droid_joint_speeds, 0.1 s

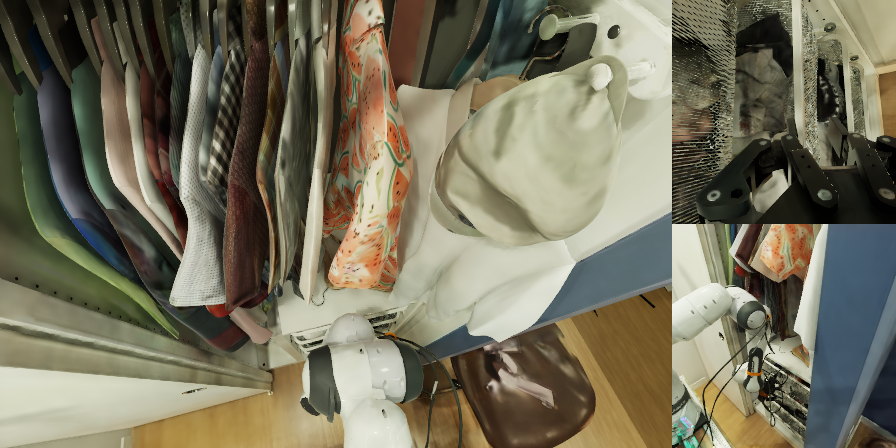R joints -10 67 9 -119 -144 123 55, 470 -78 -230, 56 -48 -68, -79 -4 -62, 36. Camera 298 13 1036, 47 -10 -88, -20 -98 1

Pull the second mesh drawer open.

[-0.04, 0.22, -0.07, 0.36, -0.05, 0.14, -0.06, 0.59]
